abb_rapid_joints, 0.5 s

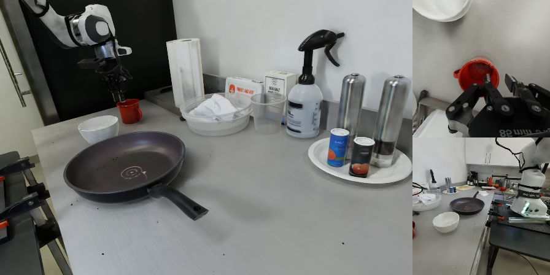R joints 30 47 6 -91 -10 135 24, 565 385 92, -1 -5 -100, -29 95 -5, 36. Camera 260 -673 390, 50 75 -44, 80 -59 -9
MoveAbsJ [29.7,47.0,5.6,-91.1,-9.9,135.0,23.6], vmax, fine, tool0;
g_MoveTo 36.0;

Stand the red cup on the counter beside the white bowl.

MoveAbsJ [29.9,49.9,5.4,-90.1,-10.4,138.3,24.0], vmax, fine, tool0;
g_MoveTo 32.8;
